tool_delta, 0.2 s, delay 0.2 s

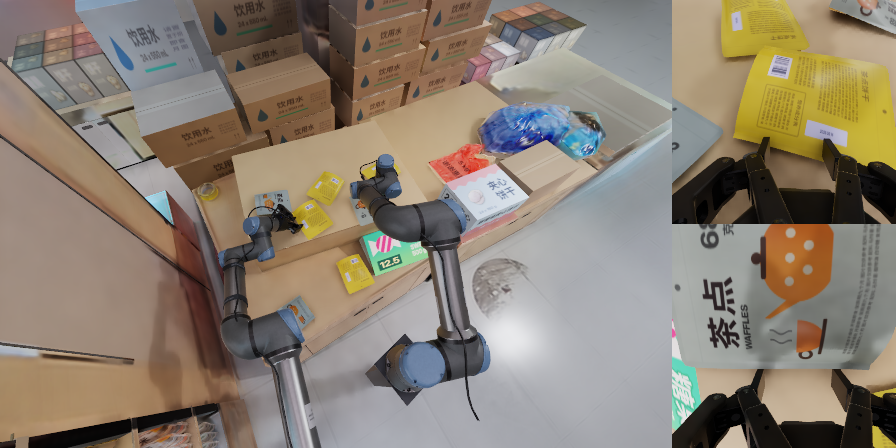R 233 1183 869, 4 100 6, -39 -4 92, 69. L -200 1175 714, 52 70 49, 69 -1 -72, 56. Camera 1376, 0 86 51, 100 0 0

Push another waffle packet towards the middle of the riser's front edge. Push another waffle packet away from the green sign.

R509502497499500500499 L505503506500500500499
